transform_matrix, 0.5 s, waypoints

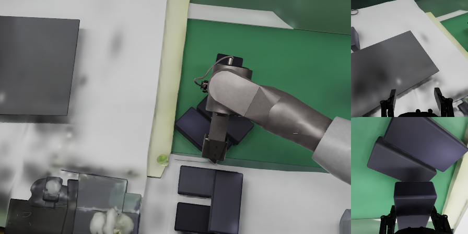R 532 -45 103, 38 -5 -92, 11 99 -1, 60. L 363 439 269, 74 -32 -59, -39 -92 2, 70. Camera 166 25 995, 31 3 -95, 11 -99 0
right matrix: -0.917 0.110 0.383 0.532 0.099 0.994 -0.049 -0.045 -0.386 -0.007 -0.923 0.103; gripper: 0.060
left matrix: 0.547 -0.386 0.743 0.363 -0.212 -0.922 -0.323 0.439 0.810 0.018 -0.586 0.269; gripper: 0.070

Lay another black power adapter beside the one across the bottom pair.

right matrix: -0.920 0.050 0.388 0.382 0.043 0.999 -0.026 -0.016 -0.388 -0.007 -0.921 0.125; gripper: 0.019
